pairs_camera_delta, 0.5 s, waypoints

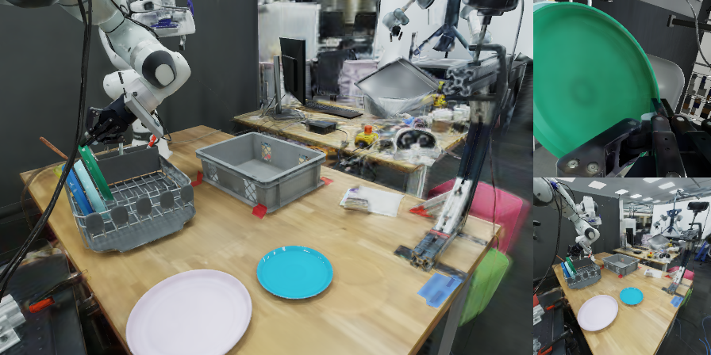R -479 -90 860, -72 68 -17, -37 -57 -74, 3. Camera 540, -5 -90 -43

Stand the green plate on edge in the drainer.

position x=+11 y=+17 z=+16 rotation rx=-0.8 ry=-1.1 rz=+1.7 grip=-3
